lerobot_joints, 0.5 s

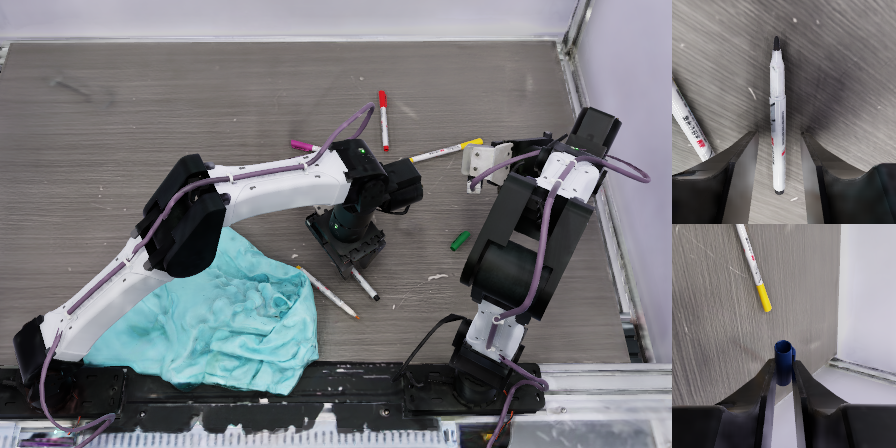R joints -31 79 45 -22 -52 -116, 344 -377 142, 70 50 -51, 61 -5 79, 13. L joints -65 146 129 -76 -14 -101, 212 -133 18, 19 14 -97, 59 -81 0, 32. Camera -422 -101 1070, 56 -1 -83, -1 -100 0
{"right_j1.pos": -31.3, "right_j2.pos": 79.1, "right_j3.pos": 44.8, "right_j4.pos": -21.7, "right_j5.pos": -52.3, "right_j6.pos": -115.9, "right_grip.pos": 15, "left_j1.pos": -64.7, "left_j2.pos": 146.1, "left_j3.pos": 129.1, "left_j4.pos": -75.9, "left_j5.pos": -13.5, "left_j6.pos": -100.9, "left_grip.pos": 37}

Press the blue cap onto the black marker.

{"right_j1.pos": -31.3, "right_j2.pos": 79.1, "right_j3.pos": 44.8, "right_j4.pos": -21.7, "right_j5.pos": -52.3, "right_j6.pos": -115.9, "right_grip.pos": 0, "left_j1.pos": -64.7, "left_j2.pos": 146.5, "left_j3.pos": 129.2, "left_j4.pos": -76.4, "left_j5.pos": -13.3, "left_j6.pos": -100.9, "left_grip.pos": 0}
